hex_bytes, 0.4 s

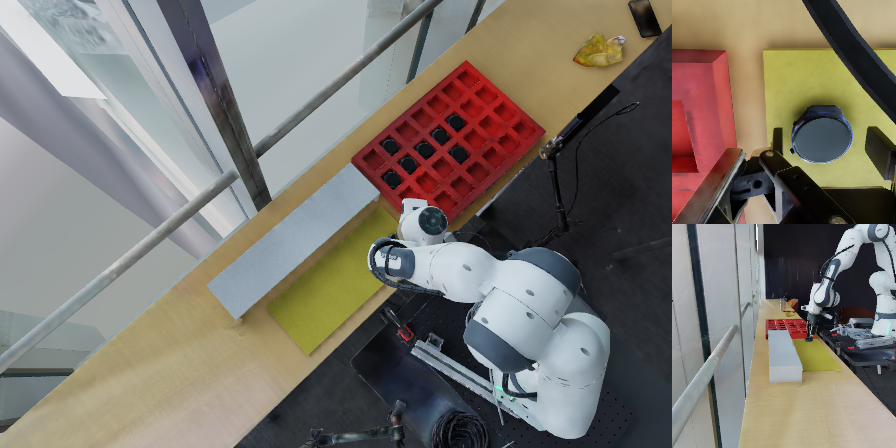R 195 1437 358, -10 99 10, -73 0 -68, 65. Camera 1466, 1 96 28, 100 -1 0

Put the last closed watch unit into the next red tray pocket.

8007FB8037FA801800B8F
